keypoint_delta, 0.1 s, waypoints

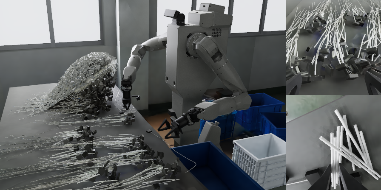R -123 844 2009, 1 100 0, -4 0 -100, 11. L 112 726 1371, -86 38 -33, -35 2 94, 89. Camera 872, 0 34 94, 100 0 0

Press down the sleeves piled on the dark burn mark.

R494491488492500510502500495 L499499500501501501502503501
